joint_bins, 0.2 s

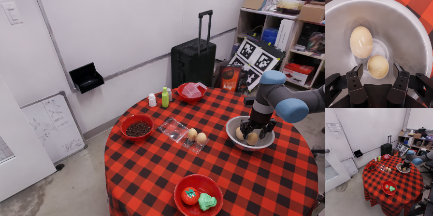R joints -214 -55 119 -155 -90 4, 501 -180 53, 0 0 -100, -63 -78 0, 58. Camera 266 503 712, 61 -49 -62, -65 -76 -4

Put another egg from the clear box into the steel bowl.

128 128 128 128 128 128 174
